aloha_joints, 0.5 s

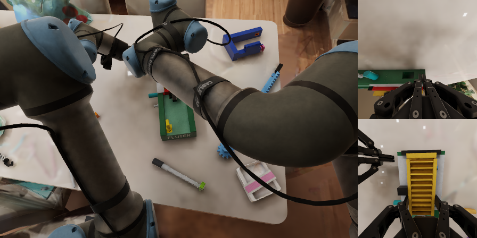R joints -42 -135 -63 -73 93 32, 612 181 76, -3 1 -100, 25 -97 -2, 71. L joints -62 -128 -92 -64 45 -71, 695 301 45, 19 -68 -70, 97 26 0, 6. Camera 84 12 758, 45 15 -88, 16 -98 -8
[-1.087, -2.231, -1.598, -1.124, 0.789, -1.246, 0.06, -0.741, -2.358, -1.099, -1.277, 1.625, 0.562, 0.81]

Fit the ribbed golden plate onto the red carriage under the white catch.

[-1.087, -2.231, -1.598, -1.124, 0.789, -1.246, 0.07, -0.721, -2.300, -1.205, -1.229, 1.624, 0.581, 0.35]
